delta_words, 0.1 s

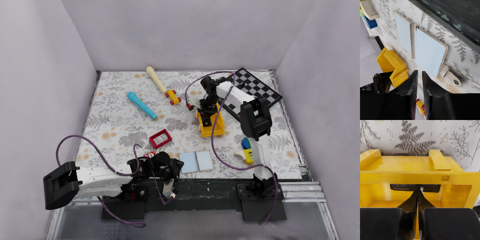R 146 913 593, -28 96 -5, -15 1 99, 0. L 1 893 308, 74 66 13, -65 75 -13, 8. Camera 953, 0 85 53, 100 1 0

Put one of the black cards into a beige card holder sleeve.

R left 1 down 20 away 2 tipright 2 L left 19 down 4 near 4 tipaway 1 cw 2 tipright 2 close 1
